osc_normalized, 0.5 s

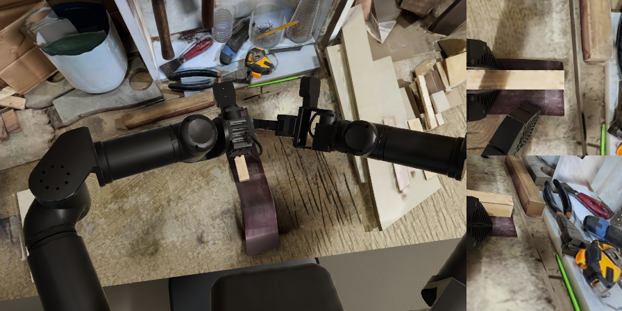R 503 -59 16, 39 67 -63, 5 -70 -71, 0. L 444 -15 28, 10 1 -100, 9 -100 0, 26. Camera 153 32 993, 26 -3 -96, -13 -99 0

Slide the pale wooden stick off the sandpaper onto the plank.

[0.000, 0.003, 0.000, 0.000, 0.000, 0.000, 0.99, -0.180, -0.018, 0.005, -0.005, 0.011, 0.017, 1.00]
